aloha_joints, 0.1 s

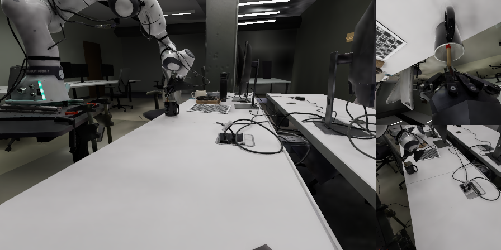R joints -3 64 42 -93 7 138 -108, 486 463 132, -39 54 -74, -82 -57 2, 10. Camera 507 -928 288, 8 96 -25, 100 -8 -1
[-0.050, 1.124, 0.728, -1.616, 0.121, 2.413, -1.878, 0.11]

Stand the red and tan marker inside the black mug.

[-0.026, 1.125, 0.707, -1.612, 0.103, 2.445, -1.871, 0.00]
